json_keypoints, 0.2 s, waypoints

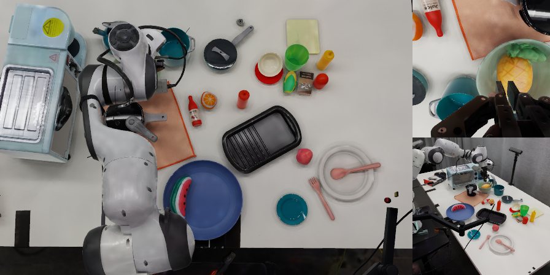R 764 111 163, 13 0 -99, -8 100 -1, 12. Camera 302 -82 1384, 21 1 -98, 2 -100 0
{"arm": {"points": [748.4, 111.3, 282.1, 765.4, 95.6, 163.3, 762.9, 127.4, 163.0]}}

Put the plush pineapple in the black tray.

{"arm": {"points": [758.1, 134.2, 275.9, 779.0, 95.6, 158.3, 770.1, 168.4, 155.7]}}
